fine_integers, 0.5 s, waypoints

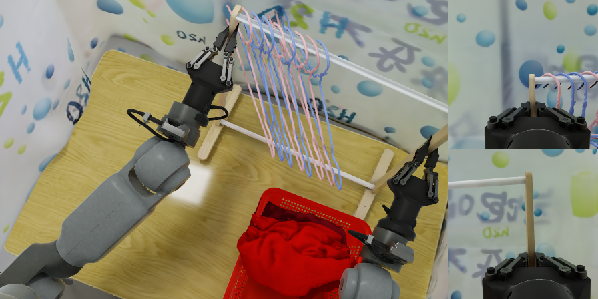R 603 -287 347, 99 -4 12, -3 -100 -4, 12. L 630 132 434, 98 -4 20, -4 -100 -5, 10. Camera 182 -43 1231, 27 12 -96, 40 -92 0
60349,-28730,34662,-20770,787,-23550,1215,63019,13223,43396,-19894,911,-24288,1036

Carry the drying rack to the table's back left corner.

60379,-28906,35232,-20645,770,-23668,534,62893,13161,43980,-19729,916,-24438,340
